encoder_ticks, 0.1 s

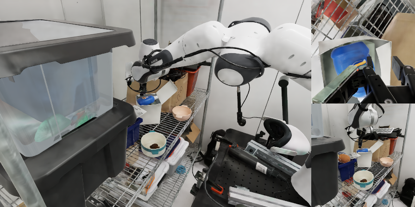R joints 17 62 -37 -69 32 144 116, 842 -133 181, 36 -21 -91, 62 -67 41, 36. Camera 219 621 650, 50 -72 -49, -82 -57 0
2244,2757,1628,1264,2407,3687,3371,36

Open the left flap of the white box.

2214,2823,1629,1356,2399,3680,3390,36
